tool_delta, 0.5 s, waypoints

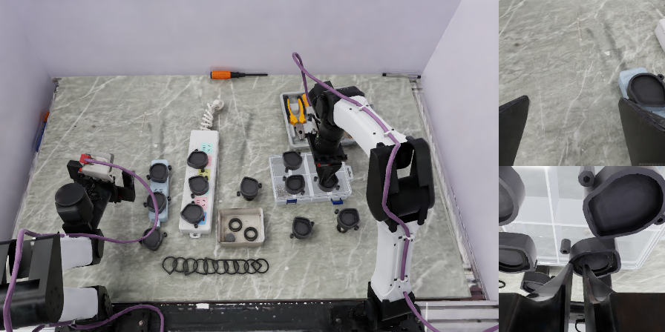R 197 900 504, -3 100 -3, 99 4 14, 10. L -321 870 500, 12 17 98, 99 10 -14, 88. Camera 976, 1 86 51, 100 -1 0

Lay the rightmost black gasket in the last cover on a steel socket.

R484482472499502496499 L500500500500500500500
